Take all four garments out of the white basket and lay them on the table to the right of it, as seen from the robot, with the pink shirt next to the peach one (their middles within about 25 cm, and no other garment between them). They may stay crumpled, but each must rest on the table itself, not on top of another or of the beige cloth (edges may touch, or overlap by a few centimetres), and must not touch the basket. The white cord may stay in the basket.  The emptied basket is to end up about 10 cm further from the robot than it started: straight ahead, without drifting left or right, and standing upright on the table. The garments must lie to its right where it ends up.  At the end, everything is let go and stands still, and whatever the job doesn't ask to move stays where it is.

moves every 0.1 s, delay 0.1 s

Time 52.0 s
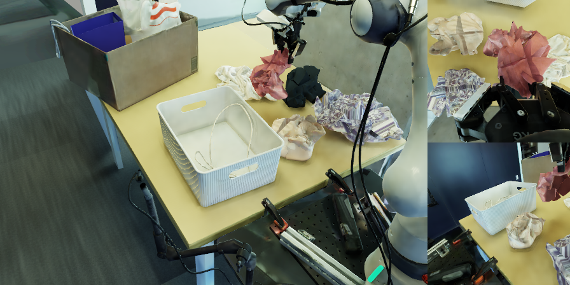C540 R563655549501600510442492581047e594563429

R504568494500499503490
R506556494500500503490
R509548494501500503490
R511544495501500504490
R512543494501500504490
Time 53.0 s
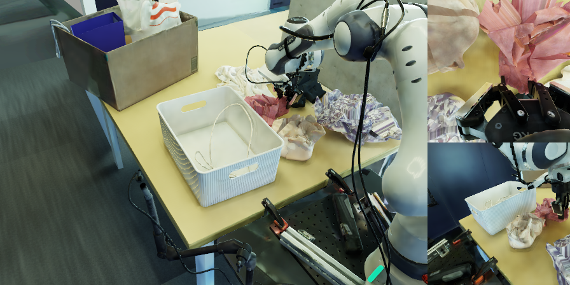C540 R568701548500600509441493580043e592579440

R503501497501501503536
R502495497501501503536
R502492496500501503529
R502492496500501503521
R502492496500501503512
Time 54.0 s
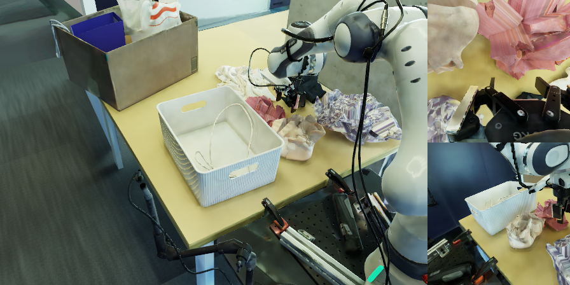C540 R569703548498599510442491581079e593580441

R498500497
hold
hold
hold
hold
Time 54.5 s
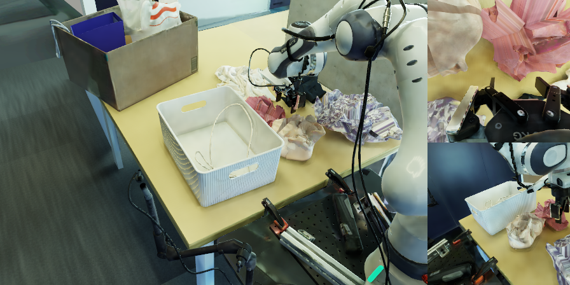C540 R569703547498600510442491581079e593578440

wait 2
R499491500
R499481498
R499457494
R499437489
R499419481
R499408475
R492414457497501499500
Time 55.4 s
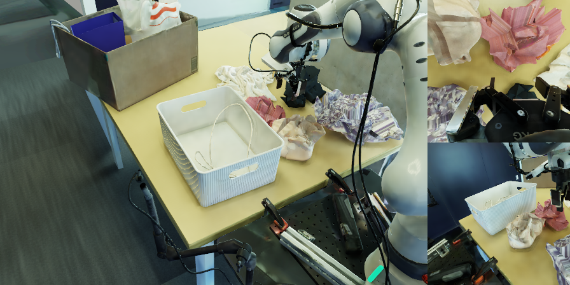C540 R568685548497599512442488580079e594570434

R484424441496502498500
R474453422496503498494
R467475409495506498494
R465493402495507497492
R466500402496507497500
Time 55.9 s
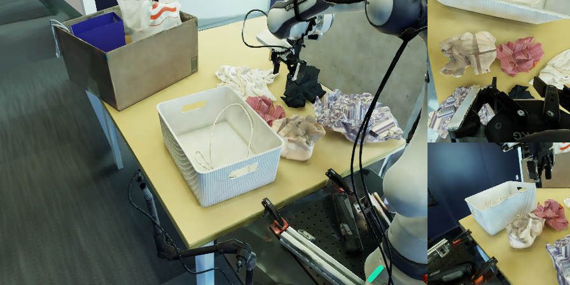C540 R558662527496600508442491581073e596552416

R468500405498508497493
R469498409499508497500
R469496411499508497492
R469495412500508497500
R468495414500508498493
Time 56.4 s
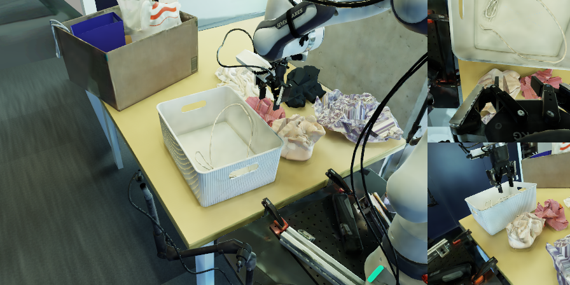C540 R542663492498600502446497584063e596543398

R468495416500508498500
R468495419500508498494
R467495421500508499500
R471500432500508500500
R475505443500507500500
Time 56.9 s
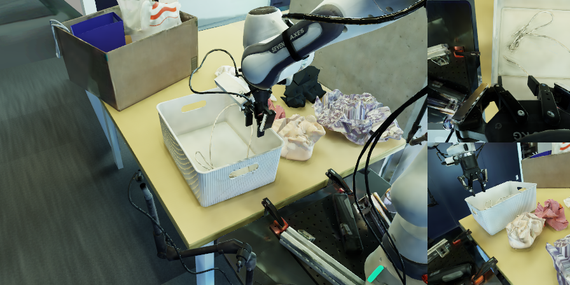C540 R529664459501600499450501587054e598539384

R483510463501506501500
R488513477501505501500
R493509490501505501500
R494503498501505501500
R493499502501505501500
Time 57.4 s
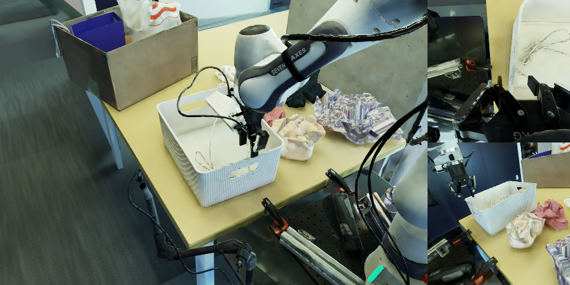C540 R525668445501600499452501588054e598538379

R492497503501504501500
R492497503501504501500
R493497502501504501500
R493497502
R495498502
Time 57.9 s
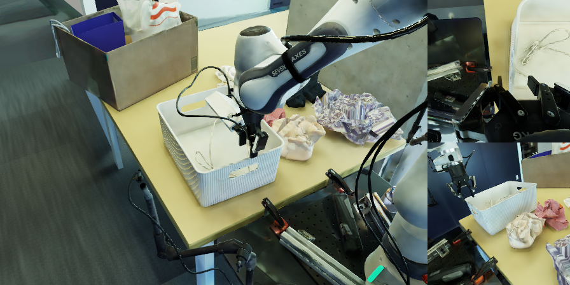C540 R524668445500600500455500589054e598538379

R496498503
R498499503
R499500503
R500501502
hold
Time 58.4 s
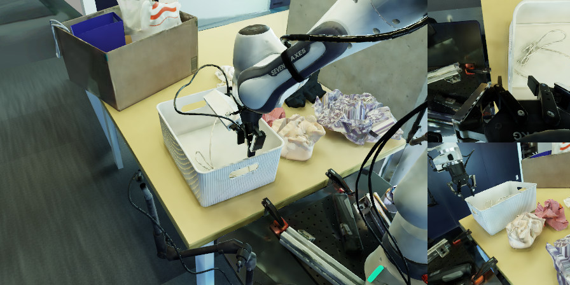C540 R523667446500600501456499590054e598538379

hold
hold
hold
hold
hold
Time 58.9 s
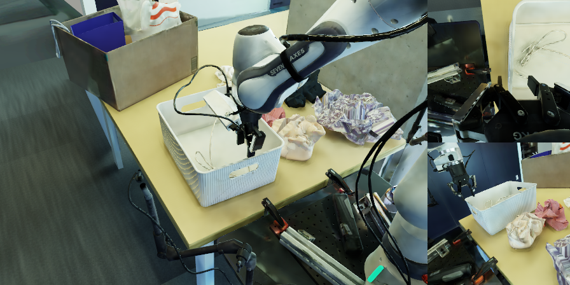C540 R522668446500600500456500590054e598538380

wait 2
R501508501
R500517501
R500529502
R498538503
R498538502
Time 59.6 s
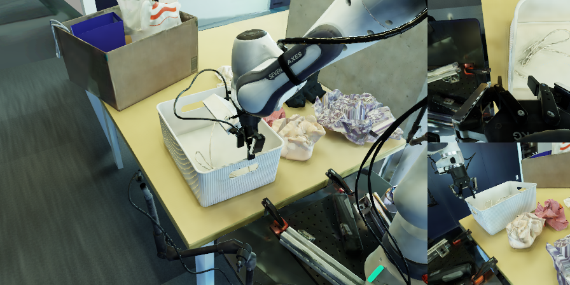C540 R523672446501600500455501589054e596539383

R499534501
R500522500500500501460
R501511500501500501460
R500503501501501502460
R500500502502501502460
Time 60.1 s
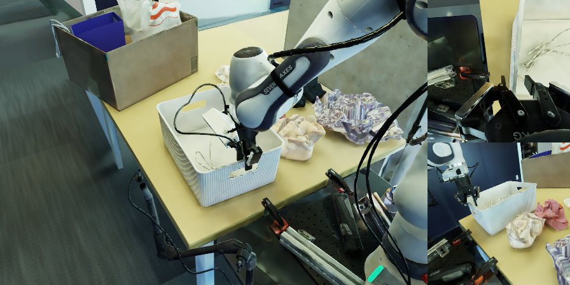C540 R522682446502600499455502589038e591541389

R500499501501501502467
R501499501501501502476
R502500500501501501485
R502500499501501501494
R503500499501500501495
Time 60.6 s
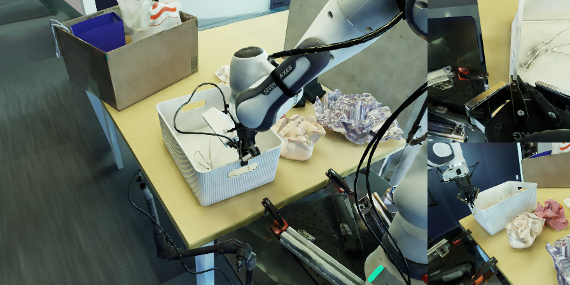C540 R522682447501600499455501589005e591541389

R503500499500500500495
R503500499
R503500499
R503500499
R503500499
R498500506
R494500513
R487500522
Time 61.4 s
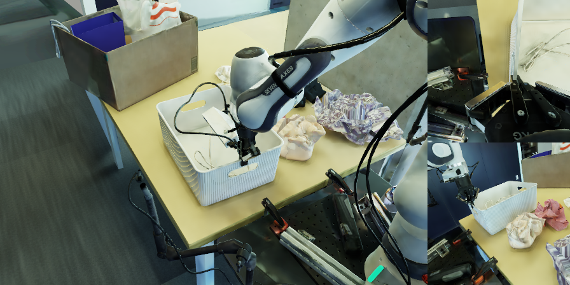C540 R522682447500600500456500590005e591541390

R480500532
R473500538
R469500542
R470500539
R473500535
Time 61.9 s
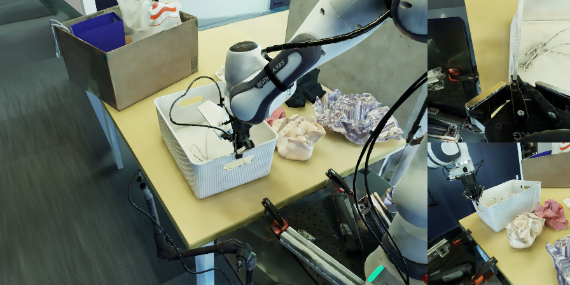C540 R517681455499600500456499590004e589543394

R479500525
R485500517
R489500510
R492500507
R493500505
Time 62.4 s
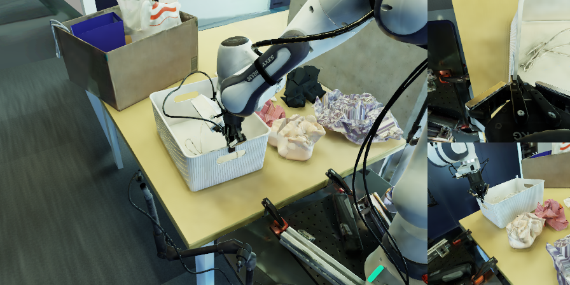C540 R513681462499600500457500590005e585546399

R495501503
R497501501
R499502499
R500502498
R501501497
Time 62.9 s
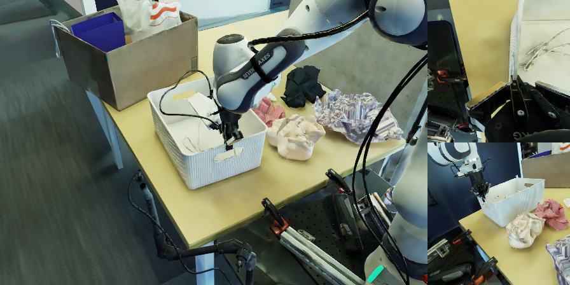C540 R511681463500600500456500590005e584547401

R501501497
R501501497
R501501497
R501500497
R501500497
R501500497
R501500497500500500535
R501500497500500500535
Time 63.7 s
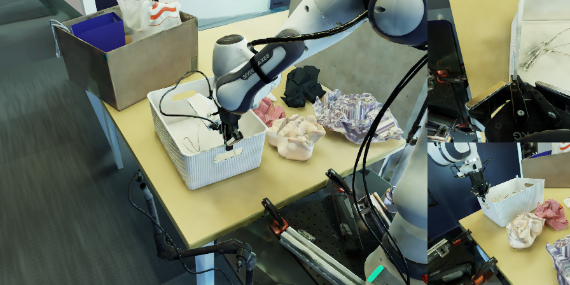C540 R511682463501600500456501590005e584547401

R500500498500501501533
R499498502501502502525
R500498504501502502516
R500498504501502502507
R500498504501502502500
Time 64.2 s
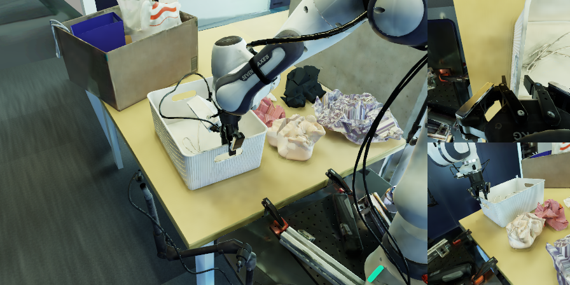C540 R511682462502600499454502589040e584547401

R499498503501502502500
R500498502
hold
hold
R500499498
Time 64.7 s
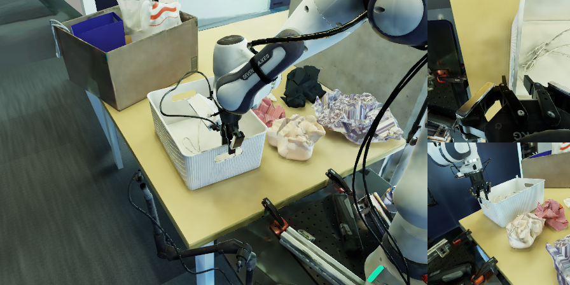C540 R511682463500600499455501590039e584547401

R500499498
R500489498
R500479498
R506458500
R514441501
